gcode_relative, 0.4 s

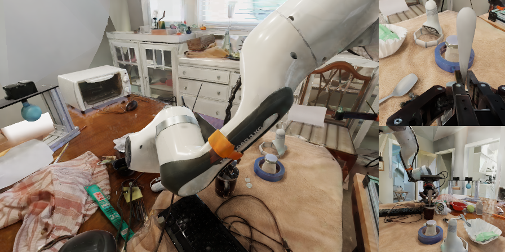R 492 62 123, -45 -78 -42, -86 51 -3, 9. Camera 362 531 528, 46 -72 -51, -85 -53 -1

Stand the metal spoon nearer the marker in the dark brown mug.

G91 G1 X0.0 Y0.0 Z0.0 A0.3 B0.0 C0.2 S29.6
